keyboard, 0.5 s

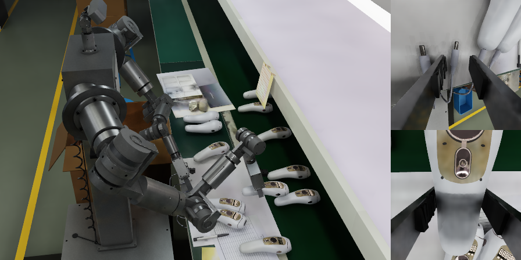R 263 1239 1373, 28 96 4, 13 1 -99, 51. L -17 1305 1438, 40 80 -44, 7 -50 -86, 28. Camera 1337, 0 56 83, 100 0 0

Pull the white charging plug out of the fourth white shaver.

R> d117 f18 s61 q2 l3 x41 L> a3 r40 e2 x1
